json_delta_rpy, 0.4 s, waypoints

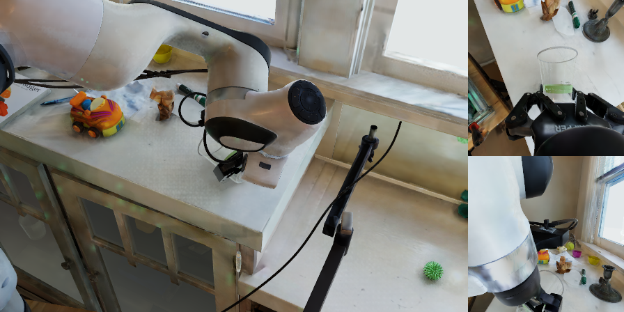R 366 371 17, -38 35 -86, 68 73 0, 65. Camera 486 -315 756, -12 69 -71, 98 18 0

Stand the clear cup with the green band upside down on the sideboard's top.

{"arm": {"position": {"x": 0.7, "y": -1.5, "z": 12.7}, "rotation": {"roll": -2.5, "pitch": -2.5, "yaw": 0.0}, "grip": 0.30}}
